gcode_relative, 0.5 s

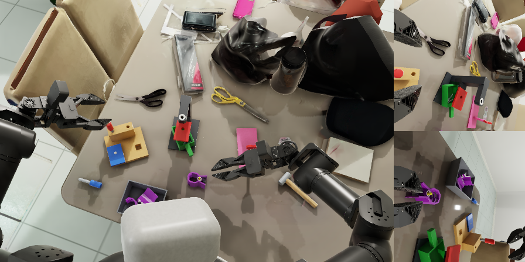R 388 -101 77, -15 89 -42, 99 17 1, 14. L 534 269 190, 40 -70 -59, -88 -47 -5, 65. Camera 32 -48 1164, 42 2 -91, 7 -100 1

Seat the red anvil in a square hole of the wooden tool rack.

T1 G91 G1 X0.0 Y0.0 Z0.0 A0.0 B0.0 C0.0 S13.1
T2 G91 G1 X30.6 Y-55.8 Z2.3 A-5.3 B-4.6 C9.4 S66.2
